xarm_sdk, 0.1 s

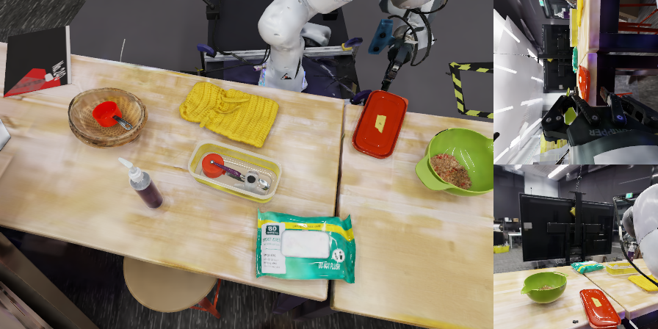R 135 316 9, 88 -48 -5, -4 2 -100, 57. Camera 835 -153 821, -46 1 -89, 3 100 0
arm.set_servo_cartesian([134.7, 315.5, 8.8, -92.7, -0.5, -118.8])
arm.set_gripper_position(546)

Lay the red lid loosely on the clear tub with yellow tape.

arm.set_servo_cartesian([135.6, 317.7, 11.5, -91.9, 0.2, -118.2])
arm.set_gripper_position(553)
